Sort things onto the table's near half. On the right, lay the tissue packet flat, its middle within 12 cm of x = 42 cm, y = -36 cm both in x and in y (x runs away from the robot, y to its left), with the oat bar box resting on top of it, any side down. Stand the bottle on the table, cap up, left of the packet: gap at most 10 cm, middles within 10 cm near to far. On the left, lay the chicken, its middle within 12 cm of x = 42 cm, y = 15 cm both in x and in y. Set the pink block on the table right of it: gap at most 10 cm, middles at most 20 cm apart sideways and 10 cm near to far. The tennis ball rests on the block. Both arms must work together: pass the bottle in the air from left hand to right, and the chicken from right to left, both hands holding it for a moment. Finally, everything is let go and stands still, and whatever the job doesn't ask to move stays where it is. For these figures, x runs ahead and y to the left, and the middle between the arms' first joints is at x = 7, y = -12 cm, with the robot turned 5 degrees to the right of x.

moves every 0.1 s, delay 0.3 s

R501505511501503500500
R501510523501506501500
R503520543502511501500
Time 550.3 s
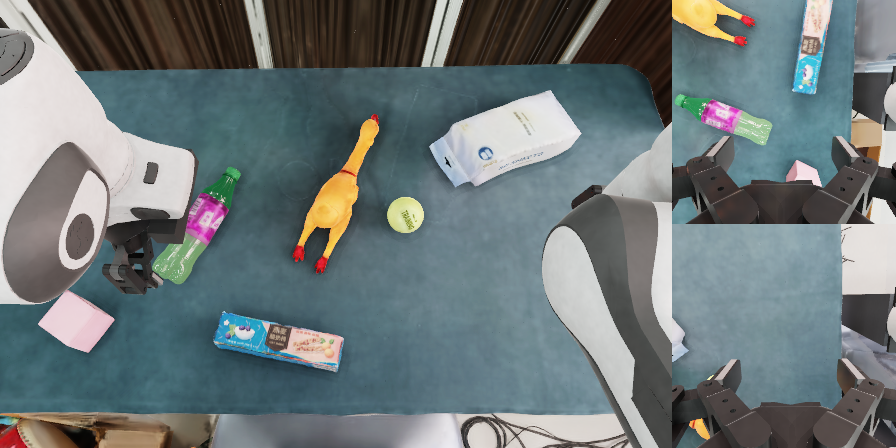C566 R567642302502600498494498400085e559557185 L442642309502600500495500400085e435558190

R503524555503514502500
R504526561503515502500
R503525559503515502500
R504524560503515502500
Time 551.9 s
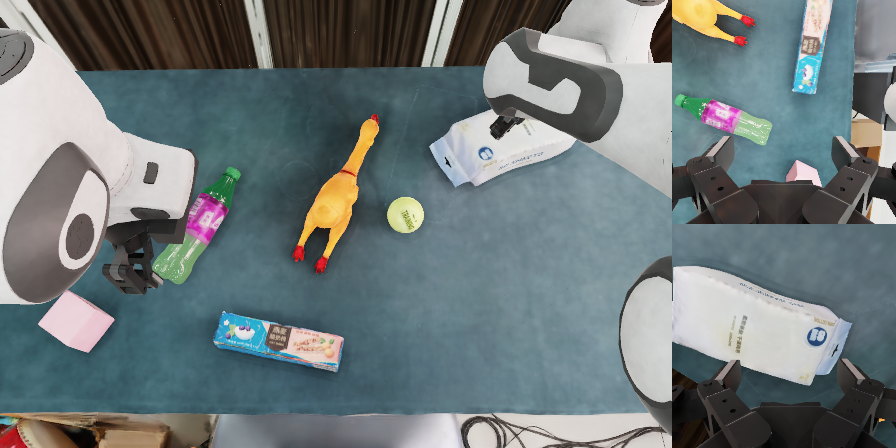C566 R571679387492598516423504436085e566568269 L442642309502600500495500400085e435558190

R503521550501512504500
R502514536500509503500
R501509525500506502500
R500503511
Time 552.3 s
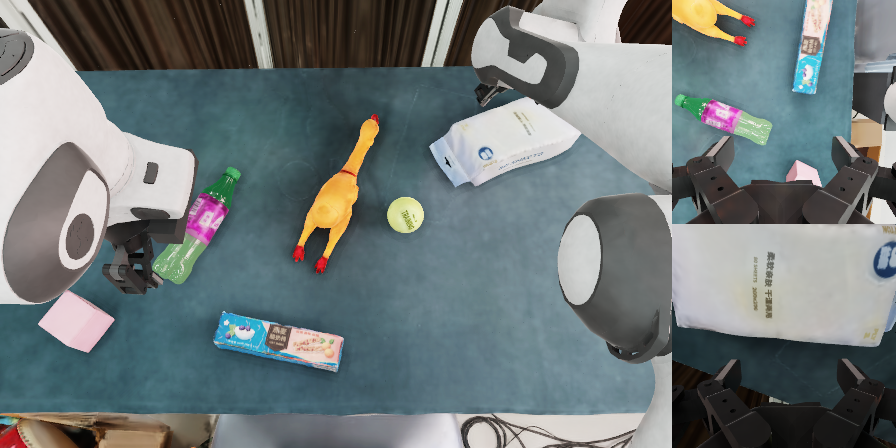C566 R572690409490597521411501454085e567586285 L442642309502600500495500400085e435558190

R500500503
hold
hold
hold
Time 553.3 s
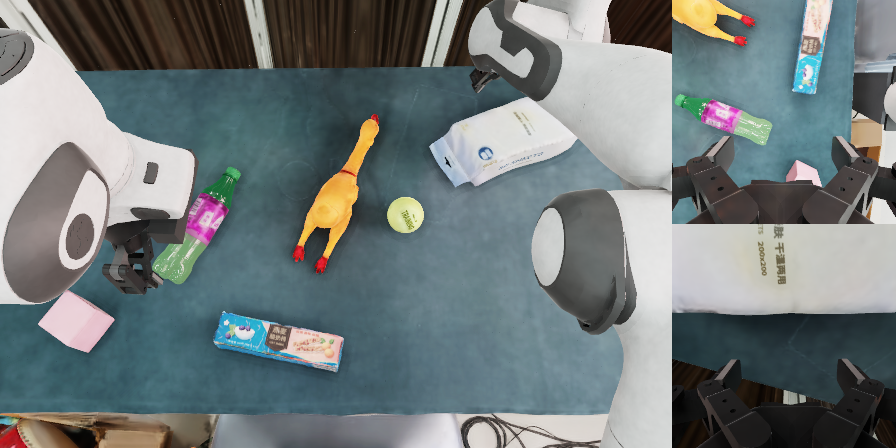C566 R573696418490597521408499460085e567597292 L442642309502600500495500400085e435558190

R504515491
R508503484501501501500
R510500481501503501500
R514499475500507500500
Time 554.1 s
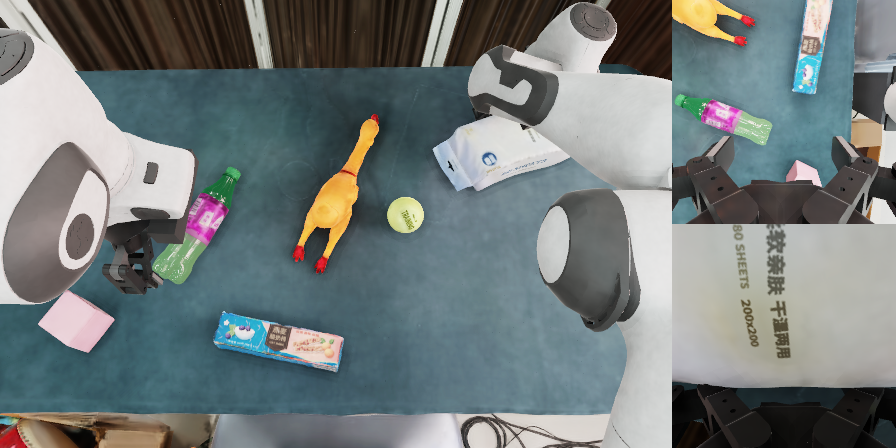C566 R579710409491597522405499467085e569596291 L442642309502600500495500400085e435558190

R513501465500512499500
R509501464501511499500
R506500464500510499500
R499500463500505500500
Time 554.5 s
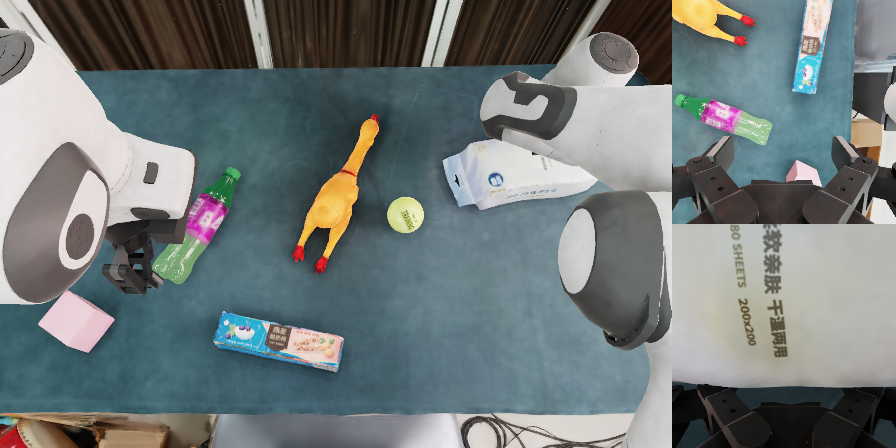C566 R586710395495597523401498485085e568586286 L442642309502600500495500400085e435558190

R495500463
R491500464
R492500463
R493500463
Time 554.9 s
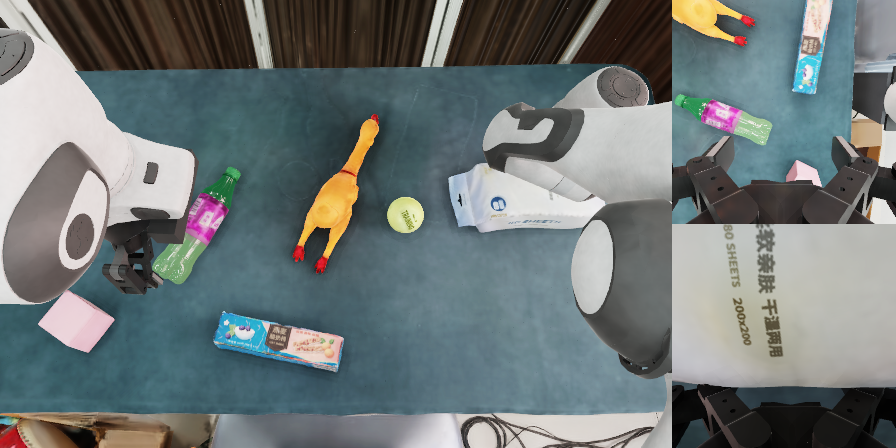C566 R588710380498597523400499496085e567578280 L442642309502600500495500400085e435558190

R493500463
R492500463
R492500464
R493499464
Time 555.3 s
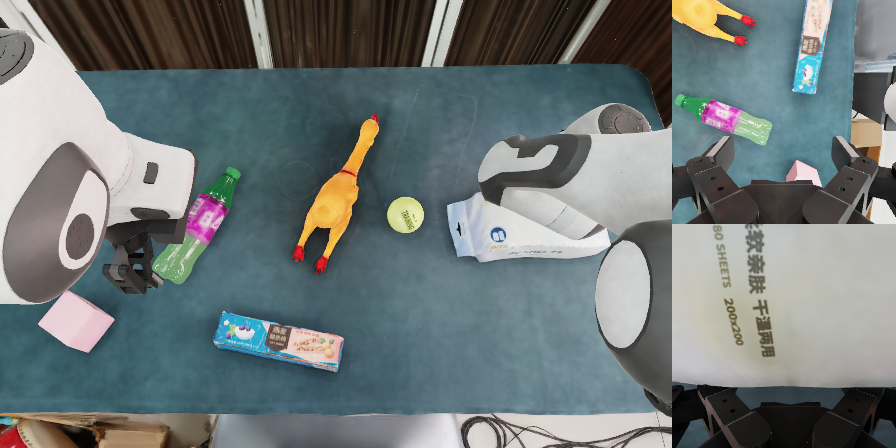C566 R585710365498597523400499496085e567571273 L442642309502600500495500400085e435558190

R493499464
R493500468
R494500474
R497500488
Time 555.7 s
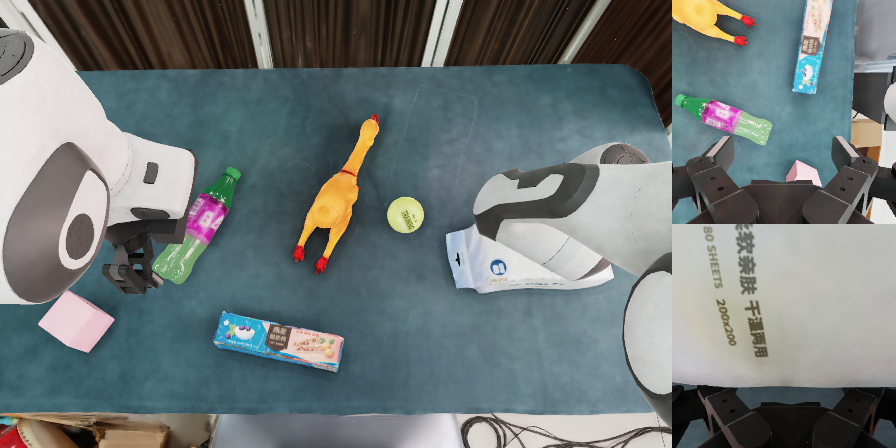C566 R583710350498597524400499496085e567566266 L442642309502600500495500400085e435558190

R499500497
R500500502
hold
hold
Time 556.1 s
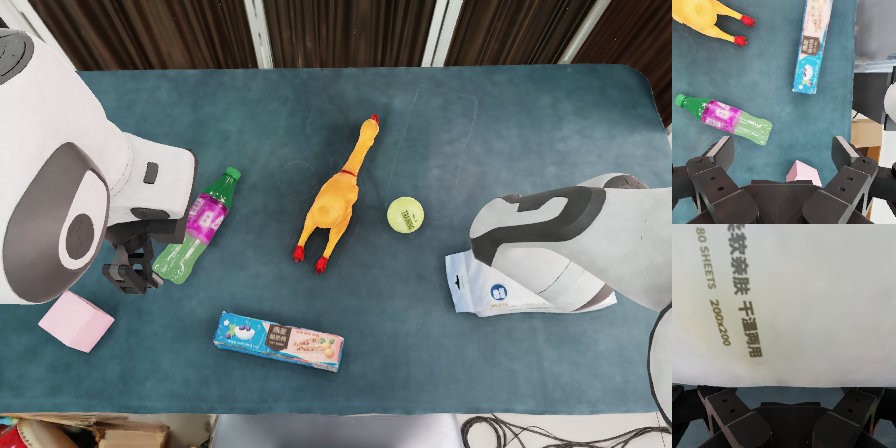C566 R582710341498597524400499496085e568563262 L442642309502600500495500400085e435558190

hold
hold
hold
hold
hold
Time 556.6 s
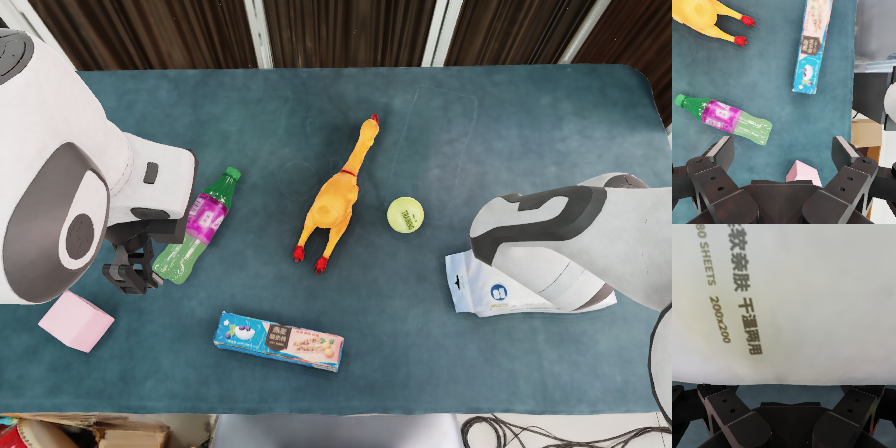C566 R581710341498597524400499496085e568563262 L442642309502600500495500400085e435558191

R499486504 L504503511
R500471507 L507506522
R496452509 L514512540
R493446508499498500500 L517515550499500501500
R479462497498494498500 L518515551
R467478488498491497500 L516513547
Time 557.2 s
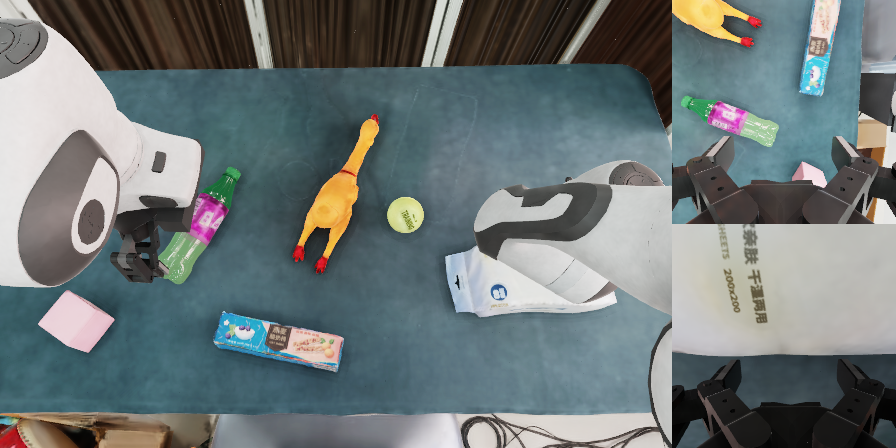C566 R581702344498597525400499495085e566560257 L444643314502600501495501400085e435556197

R450497477497487496500 L510507532
R443503472497483496500 L507504522
R440505470496481496500 L503502508
R441505470496481496500 L502501503
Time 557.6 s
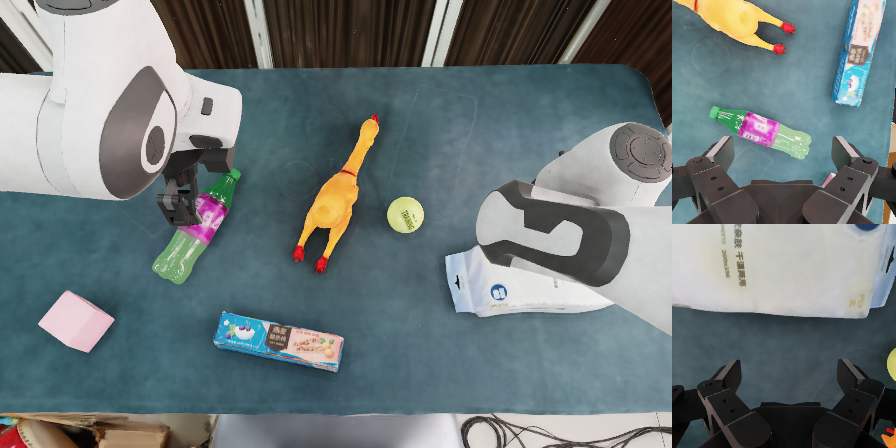C566 R571689342498598522401501484085e562554243 L450649334501600500495500400085e437550219

R441505471496481496500
R441505471497481496500
R441505471497480497500
R441504471496480497500
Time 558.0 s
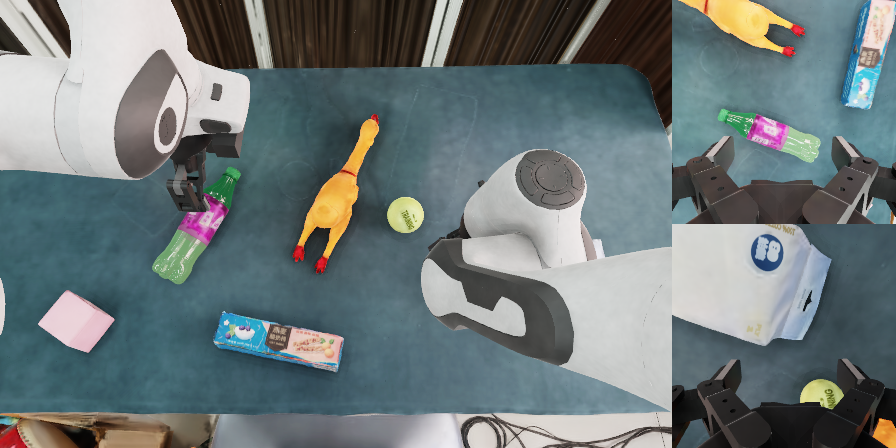C566 R546691330498599516410505456085e559552237 L451650337501600500495500400085e437550225

R442504471496480497500
R441505472496481497500
R441506472496481498500
R441507473496480498500
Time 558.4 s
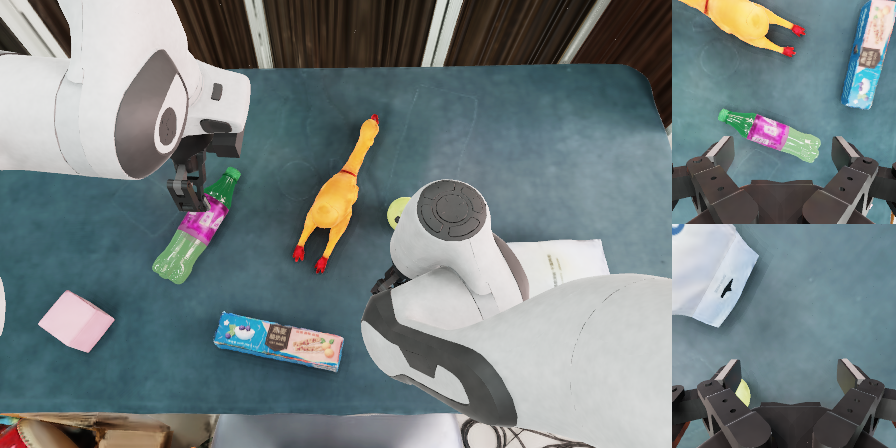C566 R521693317499599510428506431085e554552235 L451650337501600500495500400085e437550225

R441505473496480499500
R441506473496480499500
R446505476496482499500
R451505478497484499500
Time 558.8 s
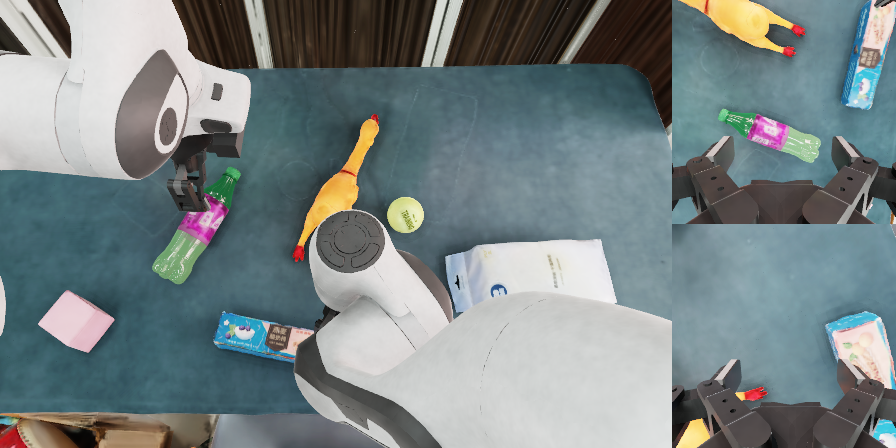C566 R496696305500600505452504412085e548553237 L451650338501600500495500400085e437550225

R467503485498489499500
R478502490499493499500
R493501497499497499500
R498501500
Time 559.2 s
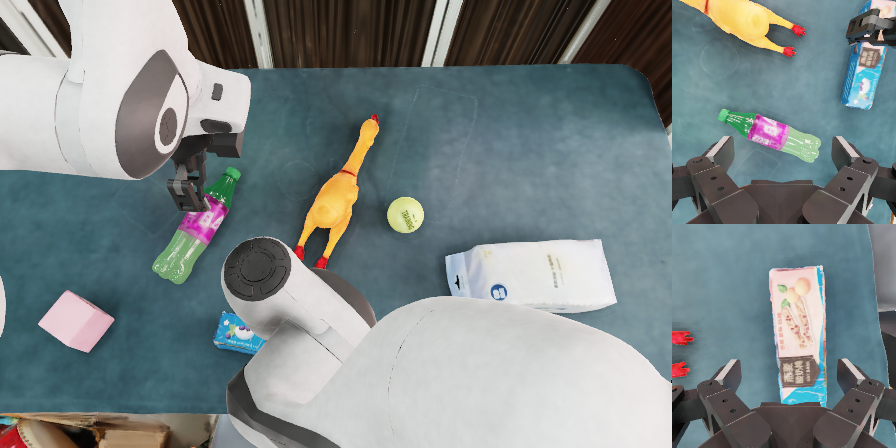C566 R474698294500600500476500403085e541556241 L451650338501600500495500400085e437550225

hold
hold
hold
hold
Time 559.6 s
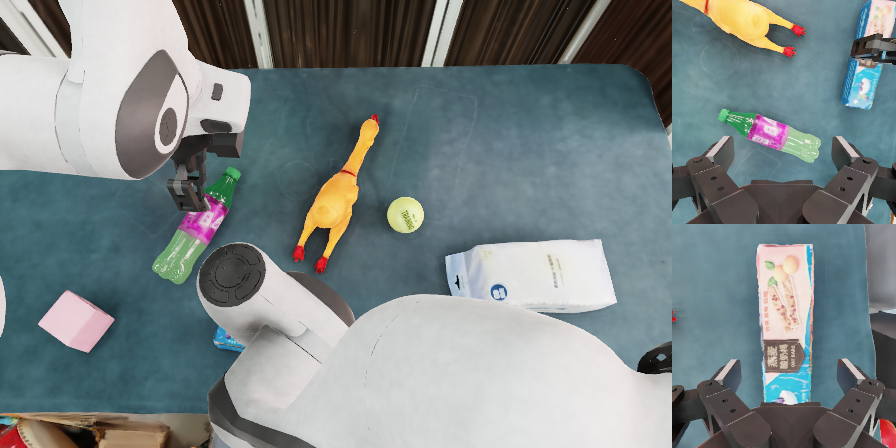C566 R470698292501600498481499402085e539557242 L451650338501600500495500400085e437550225

R501511501
R501522501
R500531501501500501493
R499530501501500501493
R499519501501500500495
R499513500
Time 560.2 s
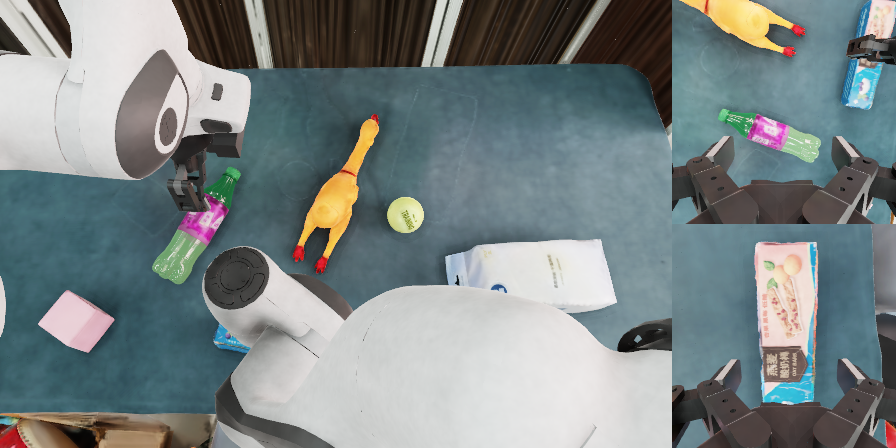C566 R471704292501600498481498402084e537559246 L451650338501600500495500400085e437550225

R498505501501500500460
R499502500500500500460
R500500501500500500460
R500499501500500500460
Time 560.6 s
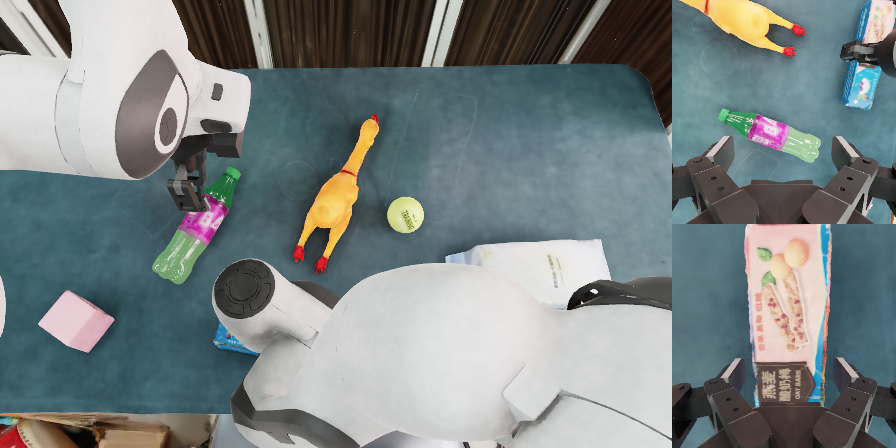C566 R471712292500600499481499402076e534563251 L451650338501600500495500400085e437550225

R500499500500500500460
R501500499500500500460
R501486499500500500460
R501470499500500500460
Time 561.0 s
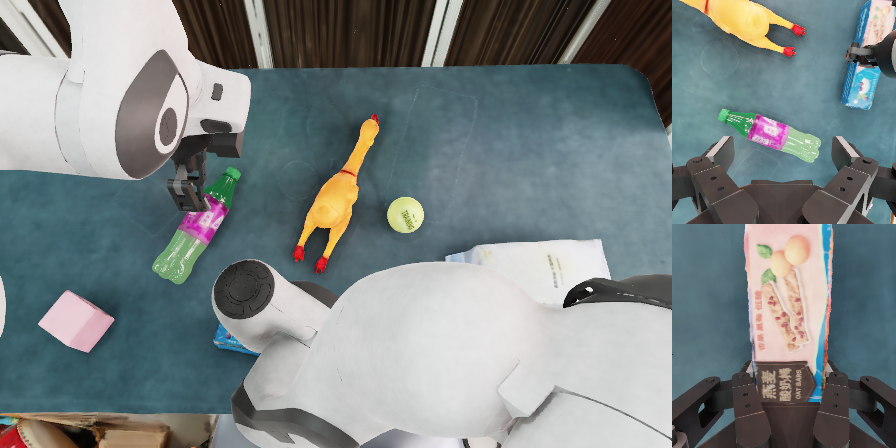C566 R471712293500600499481499402045e534563251 L451650338501600500495500400085e437550225

R501460500500500500460
R500463499
R500484498
R501497499
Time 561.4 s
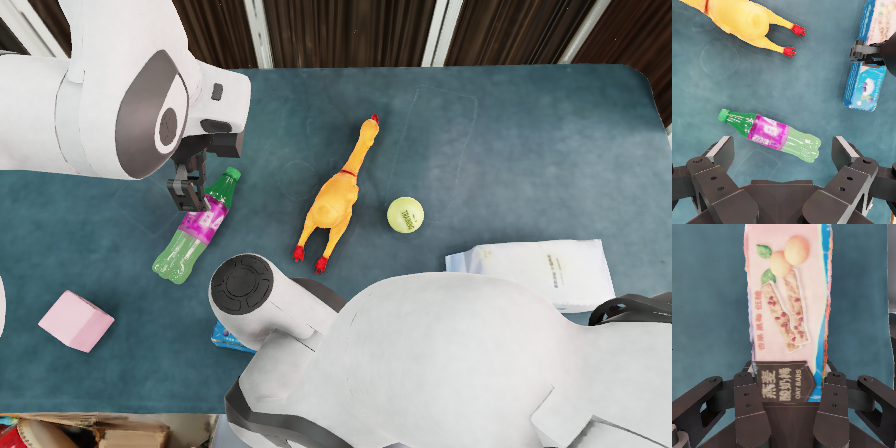C566 R471705293500600499481499402044e536560248 L451650338501600500495500400085e437550225

R501502500
hold
R499498501
hold
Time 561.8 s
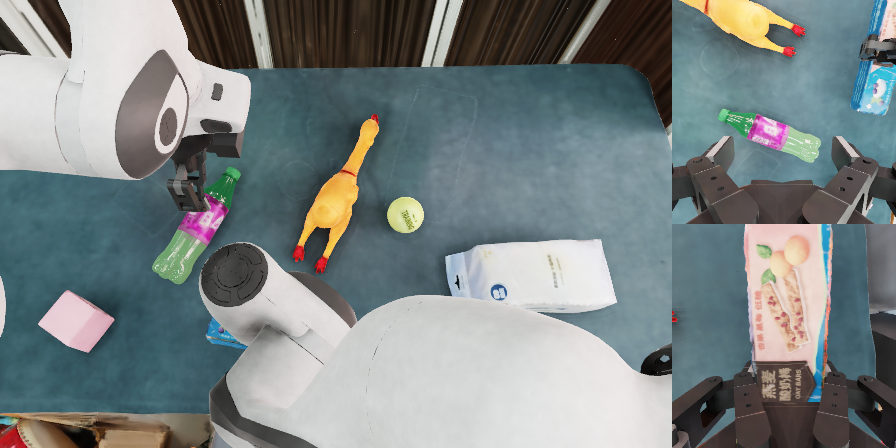C566 R471698292500600499481499402044e540557242 L451650338501600500495500400085e437550225

hold
hold
hold
R514498503
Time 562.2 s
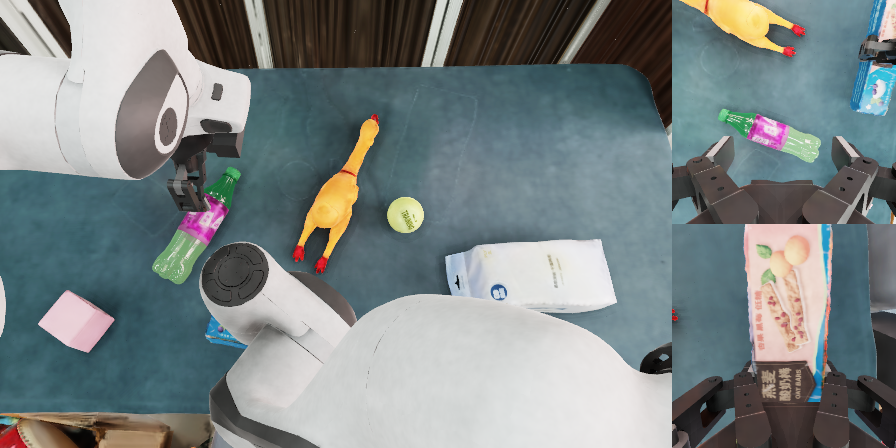C566 R471698293500600499481499402044e540556242 L451650338501600500495500400085e437550225

R528495507500498500490
R549491512500496500490
R558488515500496500490
R563488515500496500490
R563488515500495501490
R562488515500495501490
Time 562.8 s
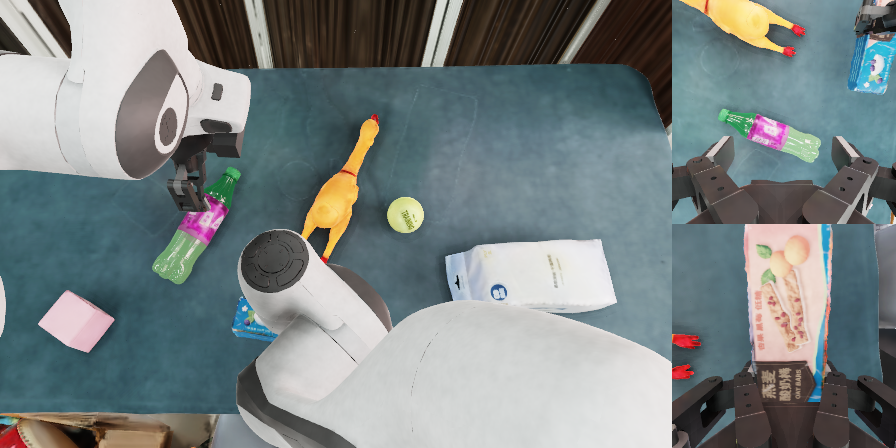C566 R484696297501600499485499401044e545554237 L451650338501600500495500400085e437550225

R562488515500495501490
R562488515500495500490
R561488515499496500490
R563488516499496500490
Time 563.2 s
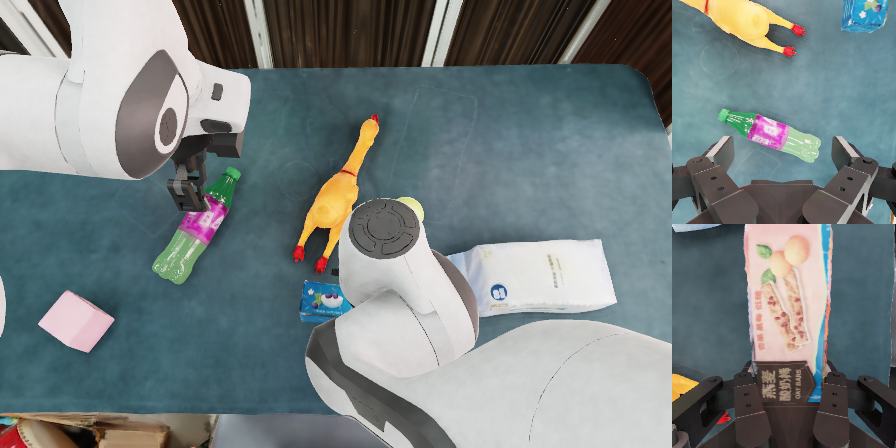C566 R511691304501600499491499400044e553551227 L451650338501600500495500400085e437550225

R562488517500495501490
R563488516500495501490
R562488515500495500490
R560488516500495500490
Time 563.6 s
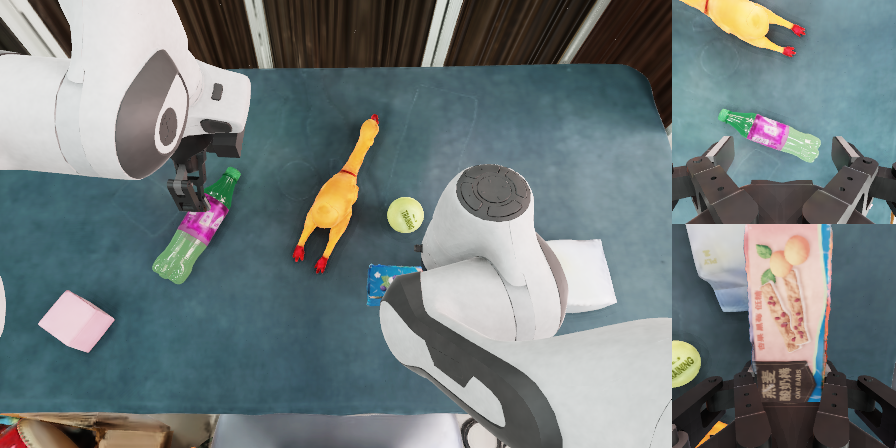C566 R537686311501600499498499400044e559550222 L451650338501600500495500400085e437550225

R558489516500496500490
R545501512
R534512510499498500490
R513526506
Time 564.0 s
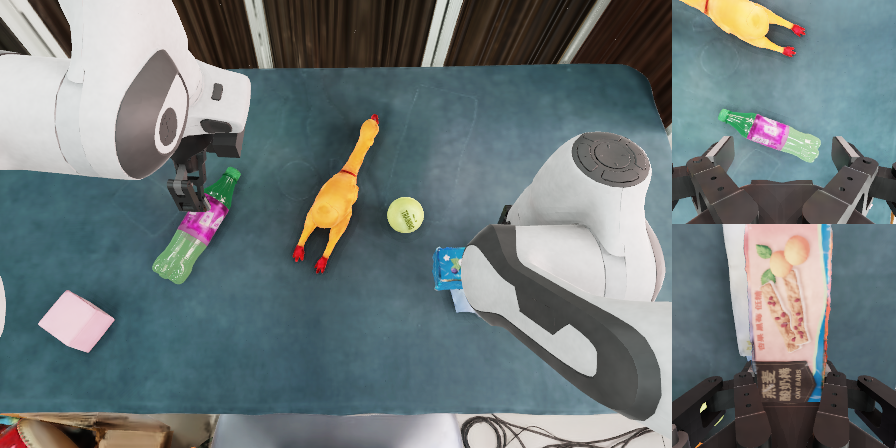C566 R562681317500600500504500400044e563550222 L451650338501600500495500400085e437550225

R505532505
R499526502
R499517502
R499504502
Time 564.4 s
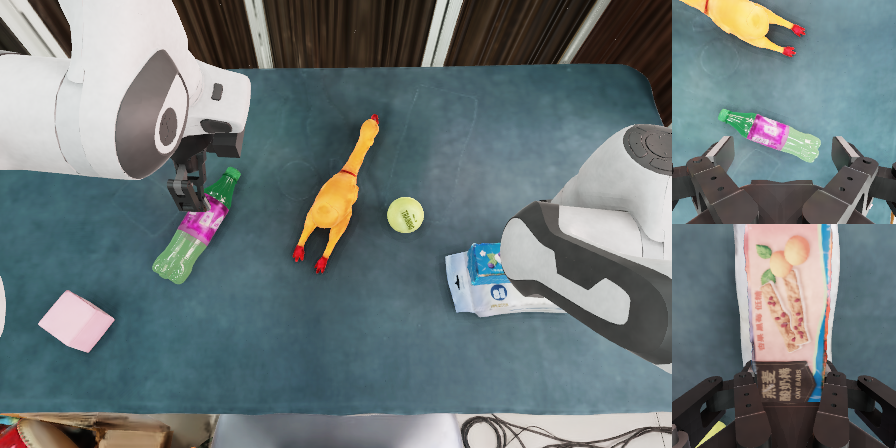C566 R574686321501600498506498400044e565551229 L451650338501600500495500400085e437550225

hold
R499500501501500500532
R499500501501500500532
R499500500500500500532
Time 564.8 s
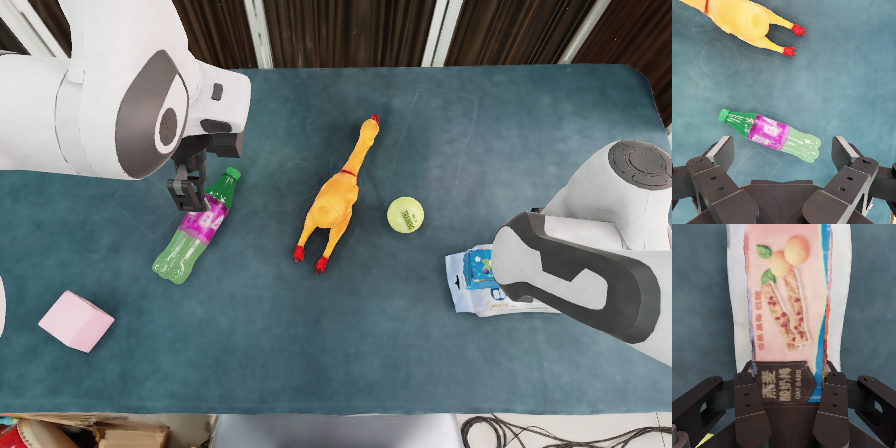C566 R574692321501600498507498400044e564552235 L451650338501600500495500400085e437550225

R500500500500500500524
R500500501500500500515
R500500501500500500507
hold
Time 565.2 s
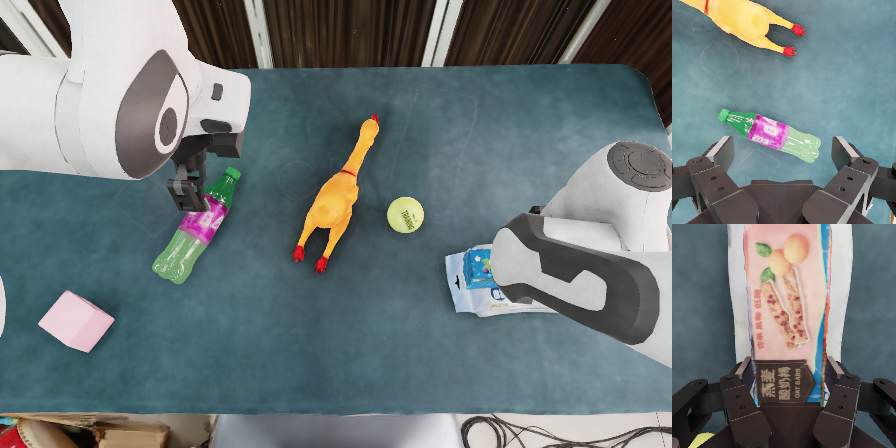C566 R574692321501600499507499400065e564552235 L451650338501600500495500400085e437550225

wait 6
R500485500 L496508501500494501500
R500470500 L492516502500487501500
R494446501500500502509 L484533505500477500500
R488436501500499505509 L480543507500470500500
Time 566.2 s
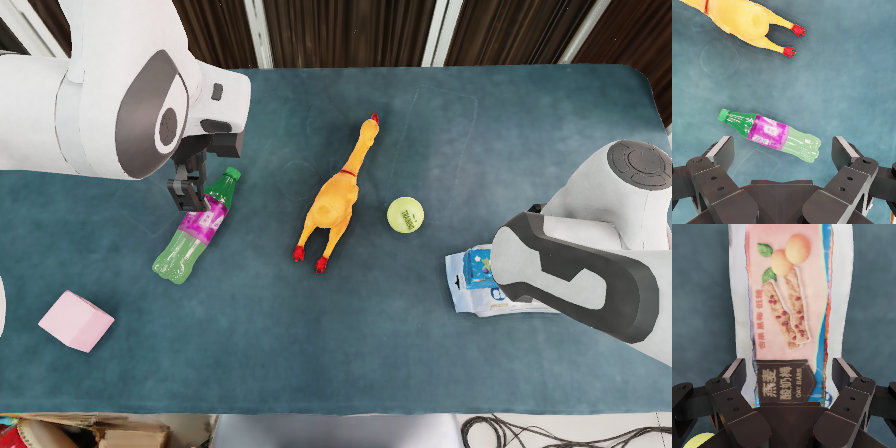C566 R574692321501600499507499400076e564552233 L451651337501600500497500400085e437550225

R473437505500498510506 L477551508500465500500
R462443508500498514500 L478553508501462500500
R458448510499498516500 L477552508501462500500
R460447510500498516500 L476552507500464501500
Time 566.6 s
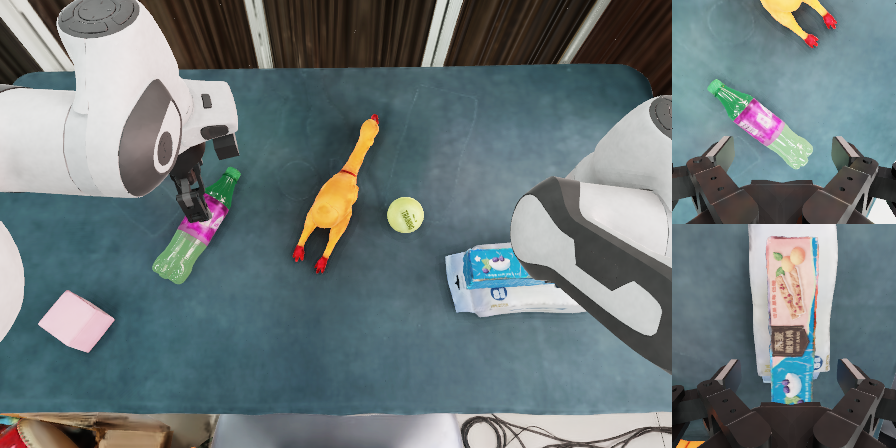C566 R570670322495600499507500400085e565550219 L444664339501600499534499406085e437551232

R461444510500497516500 L479543507500470501500
R459445509500497515500 L483535507500475501500
R459446510500498515500 L489522505500482500500
R460446511501498515500 L492515504500488500500
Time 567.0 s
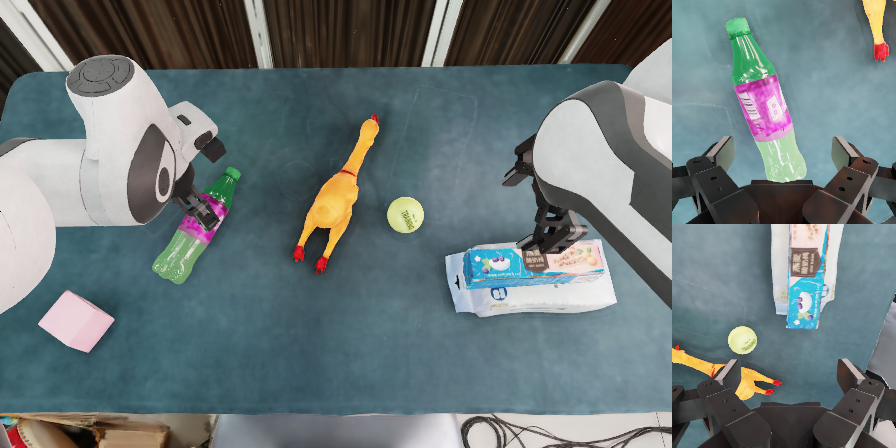C566 R553648326473596499510501401085e566551212 L435686341500600500578500437085e436553246

R464451509501498514500 L496507503501495500500
R467455508500498513500 L499502501
R477469507500499509500
R485479506500500506500
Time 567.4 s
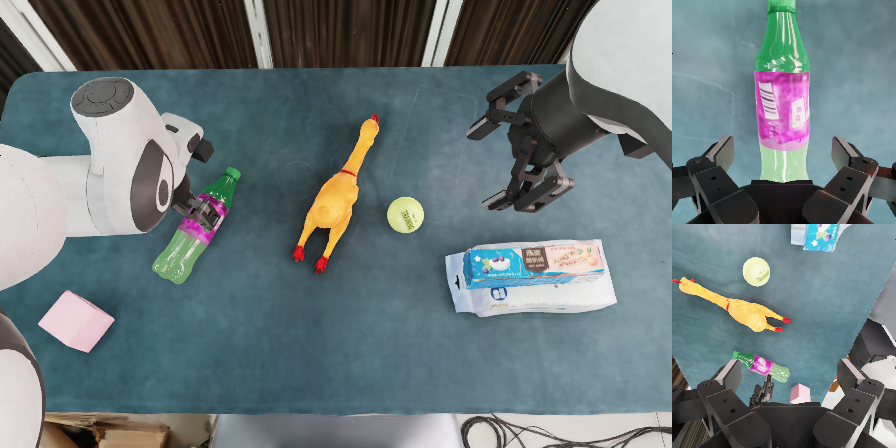C566 R536625330453588498513505401085e567551212 L430695343500600500590500457085e435556254

R494492502
R499498500
R502501499
hold
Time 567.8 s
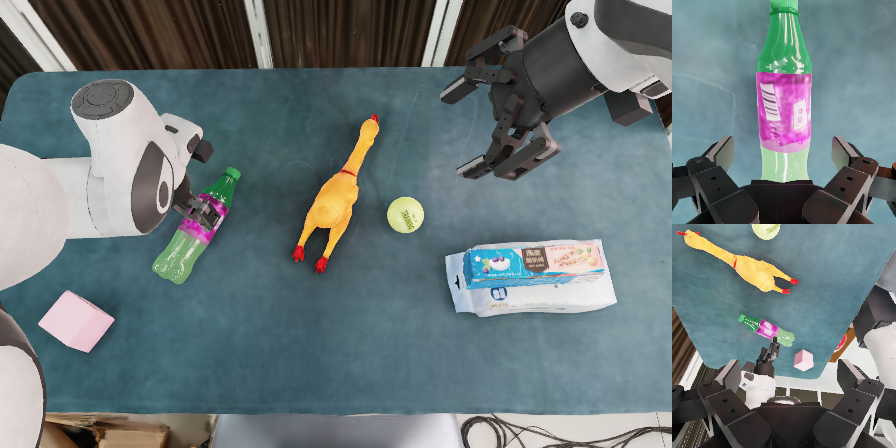C566 R527613332443582497513506401085e567551213 L430695343500600501590500457085e435556255

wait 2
L500514500
L500527499
L500539500
L500539501
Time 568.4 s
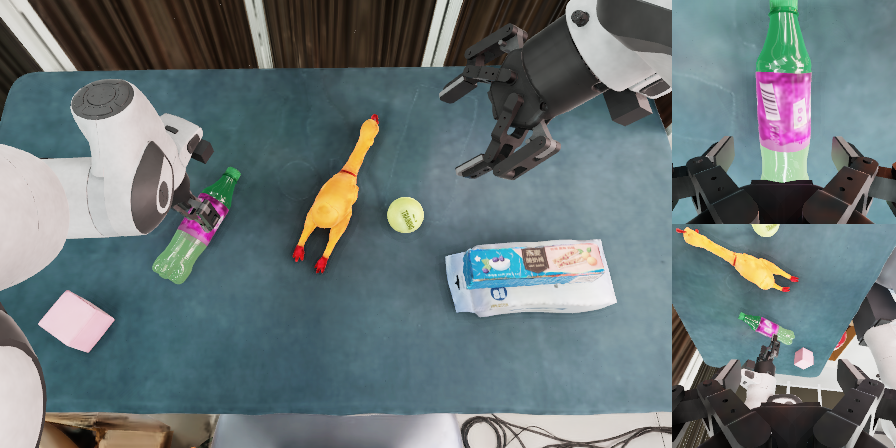C566 R527612332442582497513506401085e568551213 L430695343500600501590500457085e435556256

L500526502
L500517502
L500507502500499500460
L500503501500499500460
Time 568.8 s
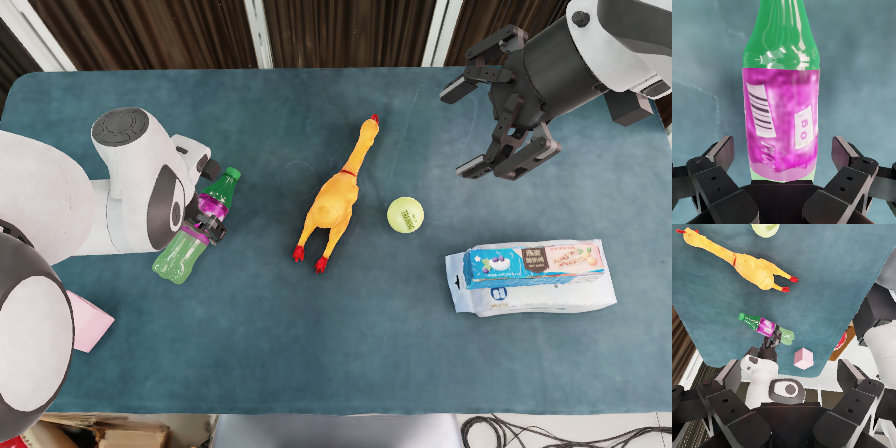C566 R527612332442582497513506401085e568551213 L430709342500600500590500457085e434560265

L500501501500500500460
L500501501500500500460
L500501501500500500460
L500501501500500500460
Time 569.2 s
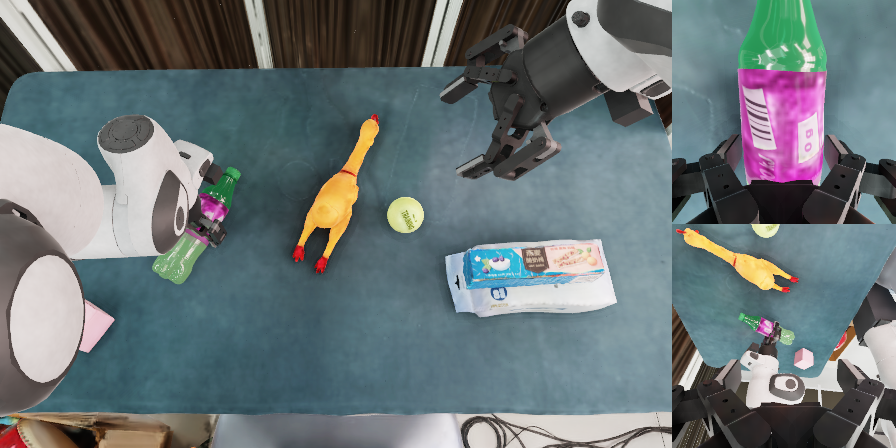C566 R527613332442582497513506401085e568551213 L430712342500600500591500458068e434562268

L500486500500500500460
L500471500500500500460
L500461500
L501464498
